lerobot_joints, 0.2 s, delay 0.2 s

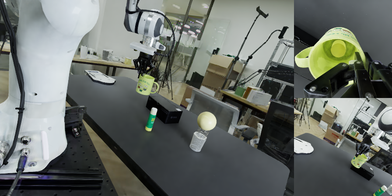R joints 15 28 23 -108 -14 135 13, 516 377 176, 0 2 -100, -53 85 1, 7. Camera -37 -428 398, 59 74 -32, 81 -53 26
{"j1.pos": 14.8, "j2.pos": 28.4, "j3.pos": 22.9, "j4.pos": -107.8, "j5.pos": -13.5, "j6.pos": 135.1, "j7.pos": 12.8, "grip.pos": 8}

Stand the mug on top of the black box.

{"j1.pos": 11.7, "j2.pos": 30.6, "j3.pos": 20.9, "j4.pos": -102.3, "j5.pos": -13.0, "j6.pos": 131.2, "j7.pos": 11.5, "grip.pos": 0}
